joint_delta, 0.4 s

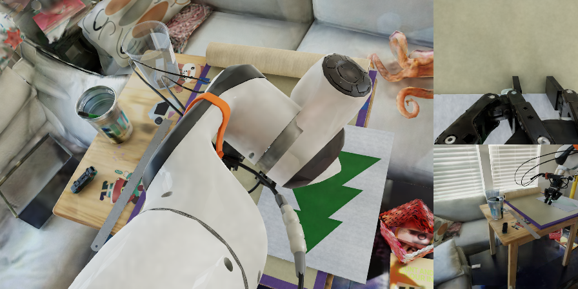R joints 6 -1 -23 -125 28 119 72, 525 -66 26, 10 42 -90, 97 -23 0, 35. Camera 151 -179 724, 51 26 -82, 13 -97 -22

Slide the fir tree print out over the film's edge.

R498488503511491481518499
